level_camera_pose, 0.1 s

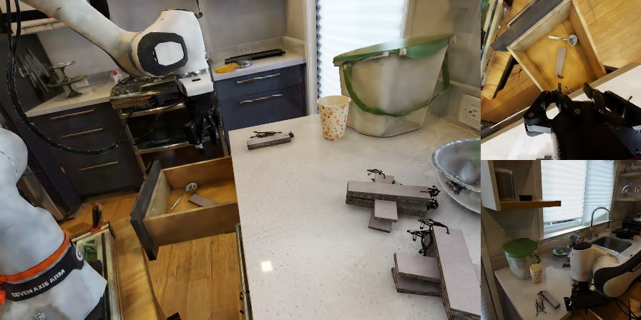R -147 323 669, -2 100 -2, 46 3 89, 59. Camera 369, -8 49 87, 99 17 0
R463581417498600498546503589059

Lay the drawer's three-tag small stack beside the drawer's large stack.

R454588415500600500558500582059
